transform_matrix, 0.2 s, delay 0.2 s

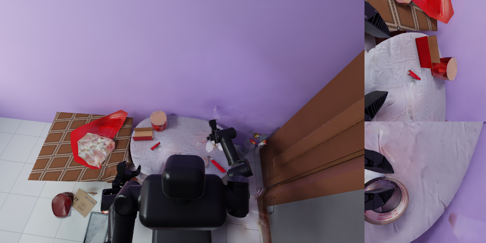R 521 -235 33, 33 9 -94, 26 -96 0, 28. L 270 332 167, 79 -22 -57, -27 -96 0, 94. Camera -89 12 1426, 48 -1 -88, 0 -100 1
right matrix: 0.906 0.263 0.333 0.521 0.247 -0.965 0.090 -0.235 0.345 0.000 -0.939 0.033; gripper: 0.028
left matrix: 0.551 -0.269 0.790 0.270 -0.153 -0.963 -0.222 0.332 0.820 0.001 -0.572 0.167; gripper: 0.094

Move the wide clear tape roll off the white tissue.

right matrix: 0.906 0.262 0.333 0.521 0.246 -0.965 0.092 -0.234 0.345 -0.002 -0.938 0.030; gripper: 0.000
